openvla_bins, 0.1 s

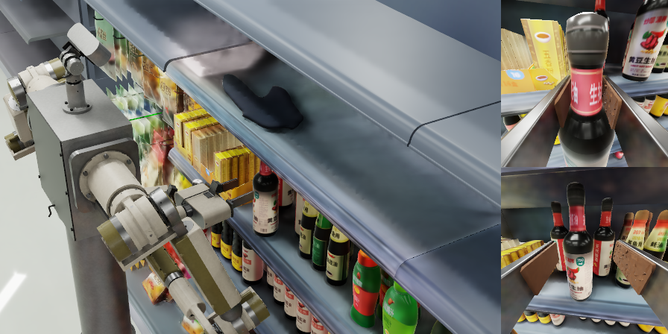R -25 62 2096, 82 -31 49, 58 43 -69, 68. L -155 93 2323, 96 -14 25, 29 50 -82, 33. Camera 1343, 0 -85 -53

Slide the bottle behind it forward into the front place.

128 129 127 128 129 129 203 128 125 124 128 126 127 0
